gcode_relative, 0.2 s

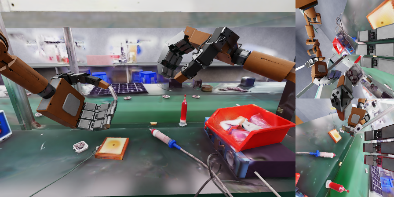R 514 -89 275, -23 48 -85, -97 -5 24, 69, tips -133 -46 136, -172 -125 132, -147 -153 129, -123 -179 116. L 543 143 202, -12 -95 30, -18 -27 -95, 45, tips -132 58 131, -148 119 126, -112 136 127, -89 161 116. Base. Camera 72 1 364, 94 0 -35, 0 -100 0

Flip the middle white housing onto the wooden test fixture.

T1 G91 G1 X0.0 Y0.0 Z0.0 A0.0 B0.0 C0.0 S68.1
T2 G91 G1 X-31.2 Y-13.4 Z5.4 A-4.6 B7.6 C1.7 S43.3
